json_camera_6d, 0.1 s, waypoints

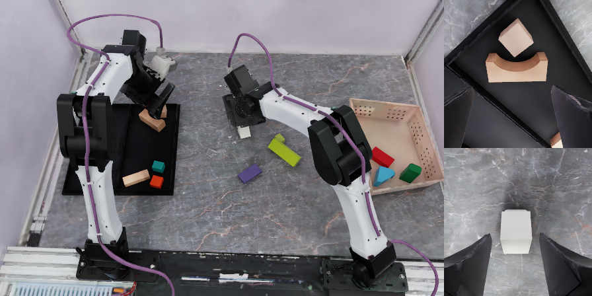R 63 -76 1101, -12 0 99, 96 -25 12, 53. L -217 -122 1079, 21 26 94, 78 53 -32, 83. Camera 955, -1 -50 -87
{"right": {"position": [0.063, -0.076, 1.101], "rotation": [-0.246, -0.969, -0.026, 0.961, -0.248, 0.120], "gripper": 0.053}, "left": {"position": [-0.217, -0.122, 1.079], "rotation": [0.584, -0.807, 0.091, 0.785, 0.533, -0.317], "gripper": 0.083}}

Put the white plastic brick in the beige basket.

{"right": {"position": [0.064, -0.069, 1.110], "rotation": [-0.250, -0.968, -0.016, 0.961, -0.250, 0.121], "gripper": 0.054}, "left": {"position": [-0.217, -0.127, 1.058], "rotation": [0.594, -0.798, 0.105, 0.779, 0.538, -0.321], "gripper": 0.084}}
